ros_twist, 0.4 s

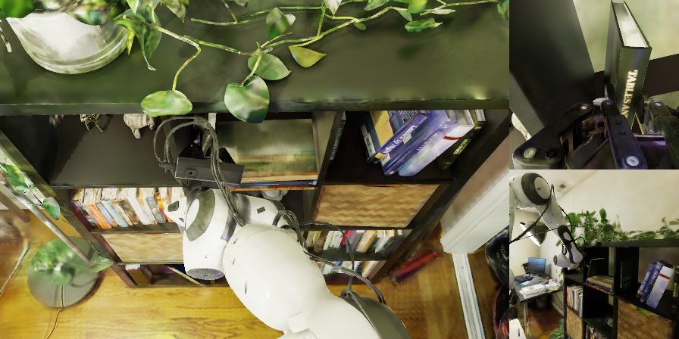R 657 199 525, 98 1 -20, -5 -96 -27, 23. Camera 76 118 1518, 45 -2 -89, -5 -100 0

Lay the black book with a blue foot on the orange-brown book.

twist: {linear: {x: -0.016, y: -0.001, z: 0.017}, angular: {x: 0.00, y: 0.11, z: 0.02}}
gripper: {position: 0.000}
